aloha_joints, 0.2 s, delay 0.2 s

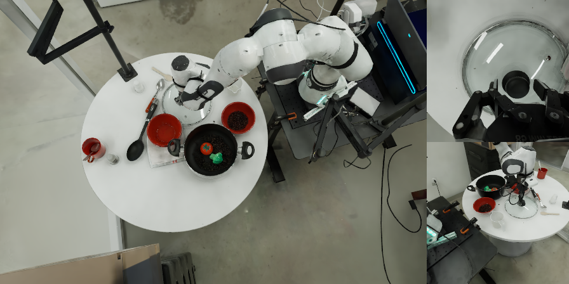R joints 10 46 -25 -113 37 152 19, 559 -169 57, -1 0 -100, 86 50 -1, 70. Camera 626 450 1430, -8 -26 -96, -95 31 0
[0.176, 0.805, -0.430, -1.977, 0.642, 2.646, 0.335, 0.80]

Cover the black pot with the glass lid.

[0.157, 0.844, -0.419, -1.932, 0.653, 2.649, 0.329, 0.79]
